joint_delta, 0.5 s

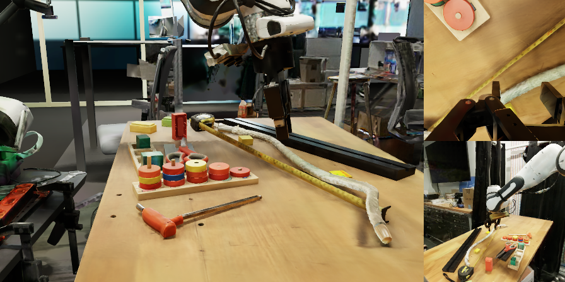R joints -2 25 2 -102 -9 137 21, 700 -18 80, 17 -10 -98, 26 96 -6, 44. Camera 600 -754 265, -4 96 -27, 100 5 0

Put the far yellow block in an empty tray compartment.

R428632559731546388235499
